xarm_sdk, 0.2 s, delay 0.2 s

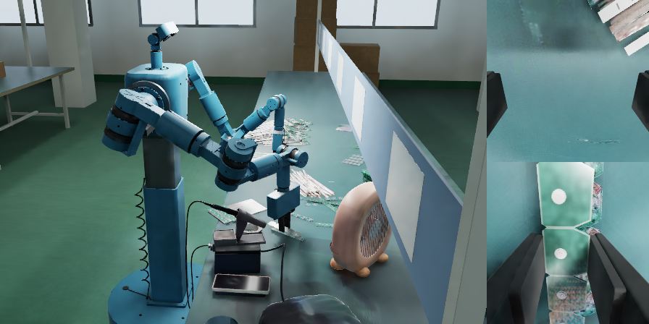R 508 -207 37, 5 8 -100, 61 79 9, 24. L 453 413 78, -4 1 -100, 0 -100 -1, 72. Camera 522 -1774 862, -10 93 -34, 99 11 0
right.set_servo_cartesian([508.5, -206.9, 37.1, 174.7, -0.6, 142.6])
right.set_gripper_position(279)
left.set_servo_cartesian([452.9, 413.1, 77.5, -179.5, 2.4, 0.0])
left.set_gripper_position(850)

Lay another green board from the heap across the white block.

right.set_servo_cartesian([449.8, -122.0, 38.6, 176.0, -2.2, 138.7])
right.set_gripper_position(208)
